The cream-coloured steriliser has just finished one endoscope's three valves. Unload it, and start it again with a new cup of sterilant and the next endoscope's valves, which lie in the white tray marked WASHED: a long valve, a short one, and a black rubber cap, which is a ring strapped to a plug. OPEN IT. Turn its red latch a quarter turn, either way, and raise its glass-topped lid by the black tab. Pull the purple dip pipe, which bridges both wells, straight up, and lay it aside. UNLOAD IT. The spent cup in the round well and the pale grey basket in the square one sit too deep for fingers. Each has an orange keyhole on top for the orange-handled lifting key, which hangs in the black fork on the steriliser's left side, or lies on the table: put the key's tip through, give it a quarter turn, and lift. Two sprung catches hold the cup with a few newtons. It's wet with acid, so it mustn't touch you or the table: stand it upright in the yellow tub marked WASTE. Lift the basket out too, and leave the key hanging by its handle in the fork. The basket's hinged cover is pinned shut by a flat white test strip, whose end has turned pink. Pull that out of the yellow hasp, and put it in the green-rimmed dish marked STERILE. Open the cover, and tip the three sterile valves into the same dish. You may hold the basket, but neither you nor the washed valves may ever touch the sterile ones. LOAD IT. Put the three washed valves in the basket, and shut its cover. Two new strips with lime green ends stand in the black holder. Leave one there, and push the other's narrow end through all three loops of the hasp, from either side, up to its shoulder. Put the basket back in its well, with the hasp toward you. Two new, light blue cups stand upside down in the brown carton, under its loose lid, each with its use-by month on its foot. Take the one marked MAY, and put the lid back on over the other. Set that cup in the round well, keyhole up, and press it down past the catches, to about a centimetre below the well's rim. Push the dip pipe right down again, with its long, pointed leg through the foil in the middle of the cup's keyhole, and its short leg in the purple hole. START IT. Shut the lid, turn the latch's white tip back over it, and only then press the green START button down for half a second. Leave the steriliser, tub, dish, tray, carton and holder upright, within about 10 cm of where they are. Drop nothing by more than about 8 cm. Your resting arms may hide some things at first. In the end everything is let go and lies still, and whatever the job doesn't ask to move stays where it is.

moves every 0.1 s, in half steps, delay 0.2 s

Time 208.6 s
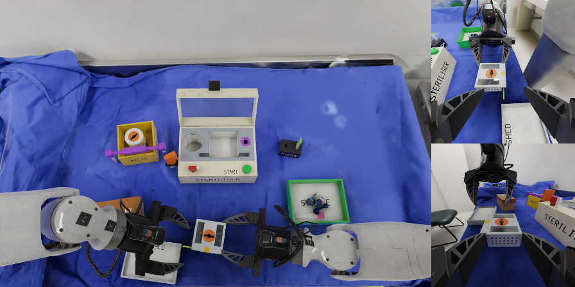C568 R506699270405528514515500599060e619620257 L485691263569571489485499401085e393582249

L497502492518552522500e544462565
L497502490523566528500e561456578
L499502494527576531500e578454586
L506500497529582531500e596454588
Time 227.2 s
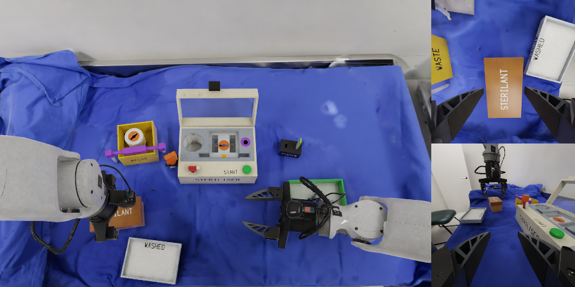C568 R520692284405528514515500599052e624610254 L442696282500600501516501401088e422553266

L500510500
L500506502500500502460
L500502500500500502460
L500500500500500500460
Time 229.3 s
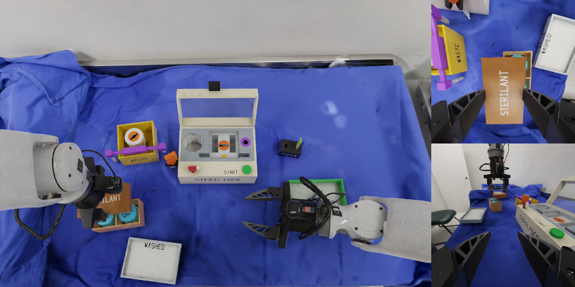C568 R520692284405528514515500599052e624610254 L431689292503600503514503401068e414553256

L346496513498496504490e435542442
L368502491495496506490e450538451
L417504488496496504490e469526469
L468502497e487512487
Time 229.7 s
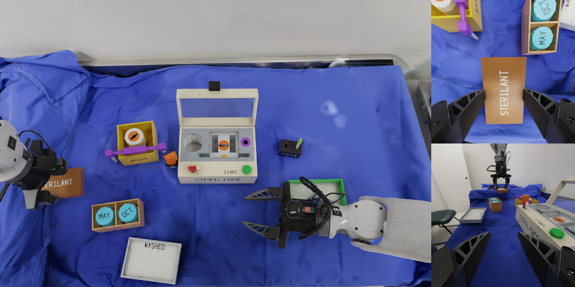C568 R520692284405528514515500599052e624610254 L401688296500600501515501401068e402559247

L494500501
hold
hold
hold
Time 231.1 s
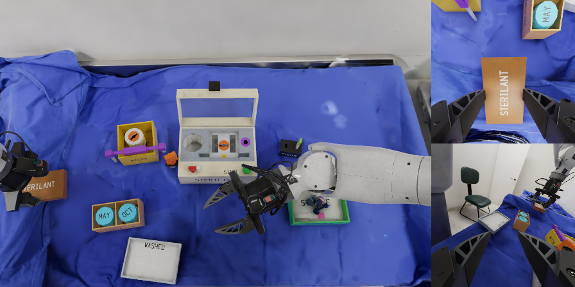C568 R495684277419535453442464573052e603610278 L397688295500600500516500401068e399561244

R419470506559424492500e371474564
R418468512557428491500e369470550
R416464516555436493500e368468535
R418462516553444495500e377468520
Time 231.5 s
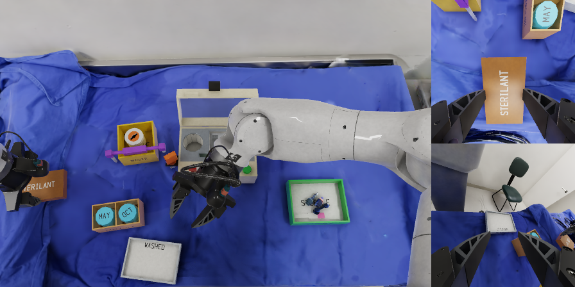C568 R480679277456564437413451512052e579606291 L397688295500600500516500401068e399561244

R422460515549452495500e389470509
R429460511543460494500e401474501
R439464508534468497500e420478494
R453470504526478499500e442482492
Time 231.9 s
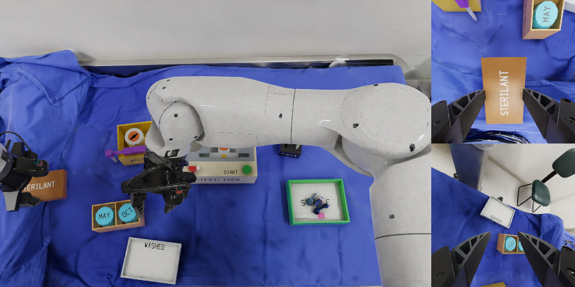C568 R466672280481586452415461464052e557601295 L397688295500600500516500401068e399561244

R474482503516488500500e466488495
R488490501506496501500e486494499
R498498504
hold
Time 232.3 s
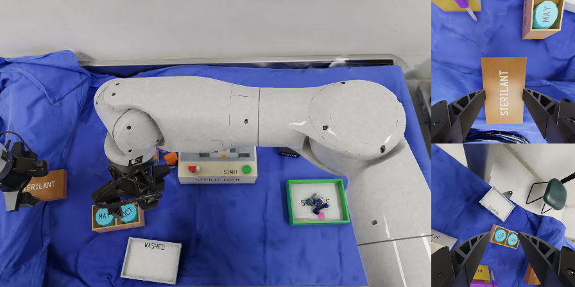C568 R460669280486591461420466451052e547598294 L397688295500600500516500401068e399561244

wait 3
R500504502e496502500
R496516504506496499500e490510497
R491536505514492497500e482520496
R484550500518488498500e475530494
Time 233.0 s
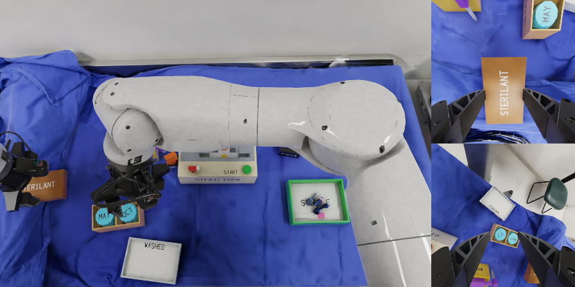C568 R459670282486592463420468449052e546599294 L397688295500600500516500401068e399561244

R478558500520488498500e469538489
R472562497524486500500e465544487
R464562497528482503500e464546482
R457556492528482503500e460548478
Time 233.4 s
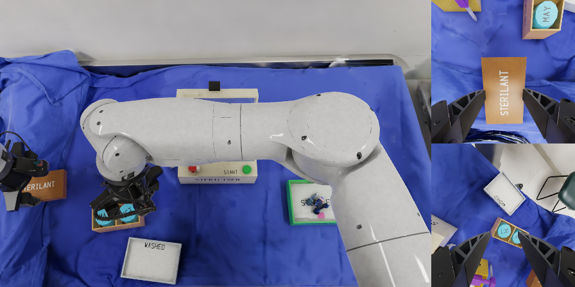C568 R455681284490597479425479437052e540606292 L397688295500600500516500401068e399561244

R451548489528482505500e458548476
R449540489527482507500e462544474
R447530485525484508500e466538475
R449520483521486508500e468534475
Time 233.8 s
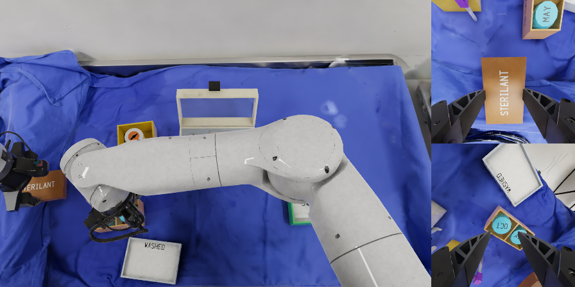C568 R445691284488599501435492425052e532614287 L397688295500600500516500401068e399561244

R455512484517490508500e474528477
R465508487513492507500e482520482
R481504490508494505500e491512489
R495504491e496506496
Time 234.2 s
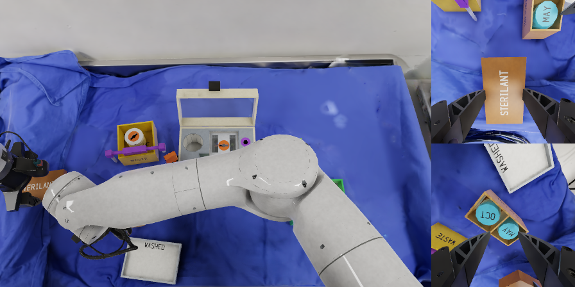C568 R436693282481597514441500419052e527620283 L397688295500600500516500401068e399561244

R499502494
R499502494
R501502494
R500502496
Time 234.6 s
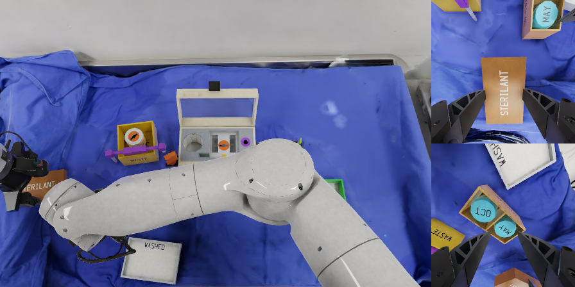C568 R435693282480597515442501419052e526621282 L397688295500600500516500401068e399561244

R500502496
R500502496
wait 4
R500504500
R502506500
R502506500
R502506500498502500500
R504508500
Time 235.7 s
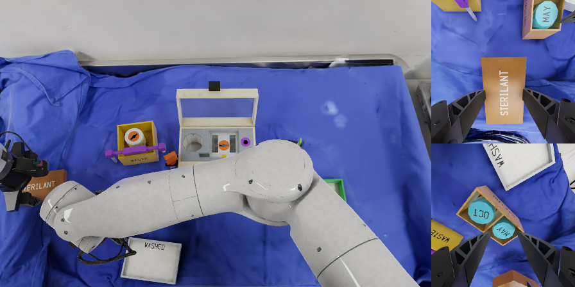C568 R435694281480597515442500418052e526621282 L397688295500600500516500401068e399561244

R504508504
R503508506e498494502
R501508506e496494502
R501506508
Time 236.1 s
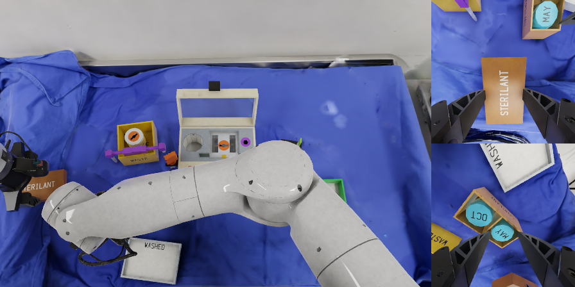C568 R435696280480597513442499418052e527622282 L397688295500600500516500401068e399561244

R499506506
R501508506
R502508504
R502506504
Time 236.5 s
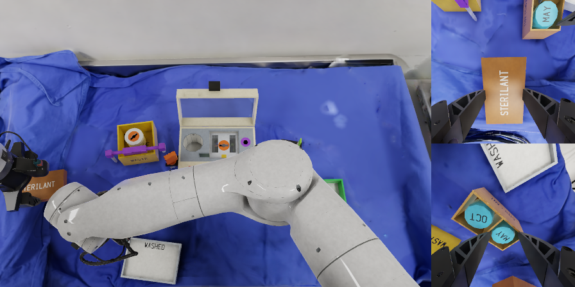C568 R435697280480597514442500418052e526622282 L397688295500600500516500401068e399561244

R501506506
R499506506
R502508504
R500508504
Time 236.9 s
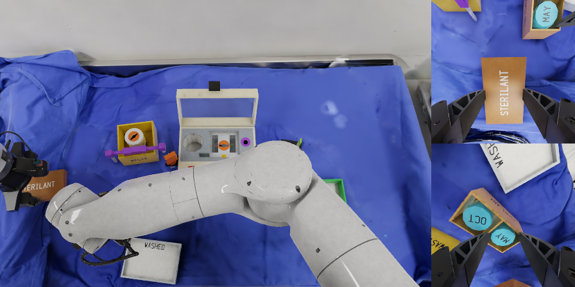C568 R435698281480597514442500419052e526622282 L397688295500600500516500401068e399561244

R500508504
R502508504
R502504502
hold
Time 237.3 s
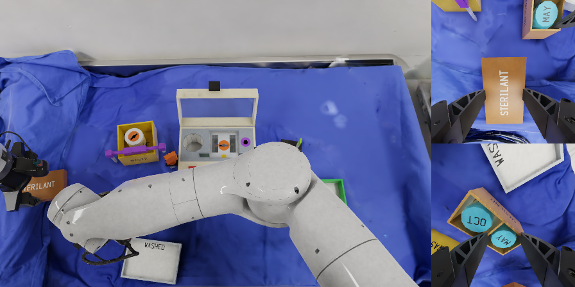C568 R435699281480597514442500419052e526622282 L397688295500600500516500401068e399561244

hold
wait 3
R502502502500502498460
R500502500500502498460
R500500502502500500460
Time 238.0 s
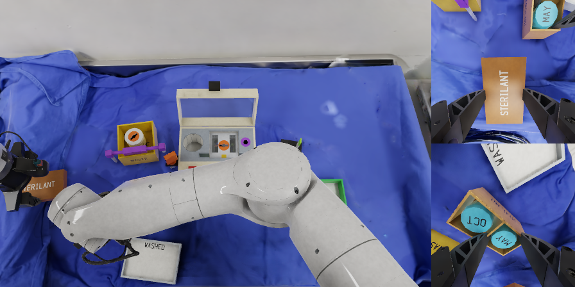C568 R435699281481597514441500419047e526623281 L397688295500600500516500401068e399561244

R500500502502500500460
R500500500500500500460
R500484500
R500468500
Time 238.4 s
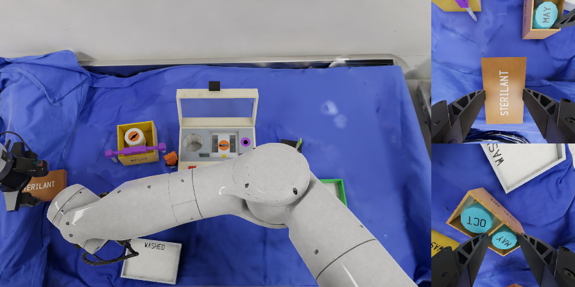C568 R435699281481597514441500419047e526622282 L397688295500600500516500401068e399561244

R498450504
R498442504
R498436502
R498436502
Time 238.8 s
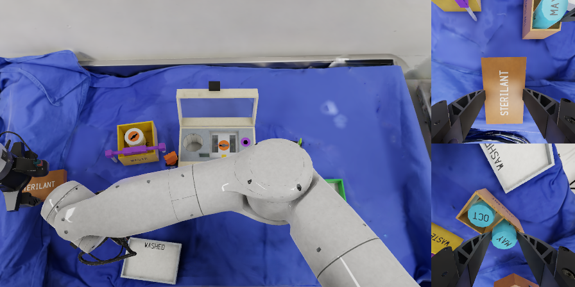C568 R436692281481597514441500419047e526619283 L397688295500600500516500401068e399561244

R508440505e510448519
R520442506e520440524
R521454508
R516466506
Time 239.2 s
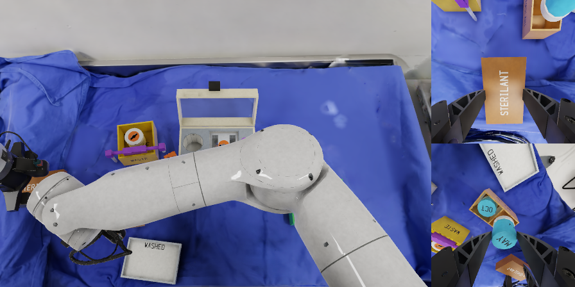C568 R438681281481597513441500419047e528612286 L397688295500600500516500401068e399561244

R506480503
R500490502e502480504
R500494500e500482502
R500496502
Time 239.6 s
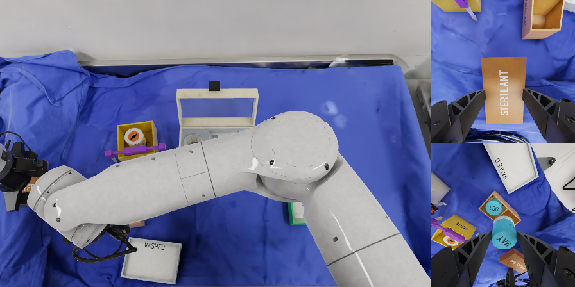C568 R440677281481597513441499419047e530608288 L397688295500600500516500401068e399561244

R498496498
R498496500
R498496500
hold
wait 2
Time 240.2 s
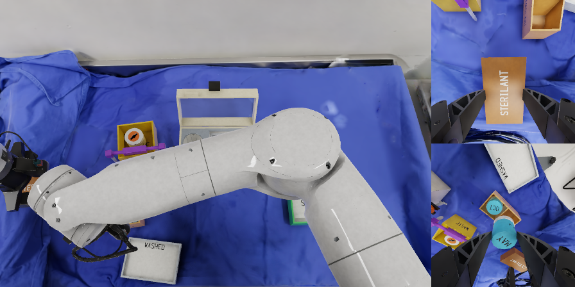C568 R440677282481597514441500419047e531606288 L397688295500600500516500401068e399561244

hold
R503502494496502502490e506504503
R508508481482506504490e518516506
R517516466463512506490e537534510
R527518454447518509490e557552512
R532514441432522514490e575568509
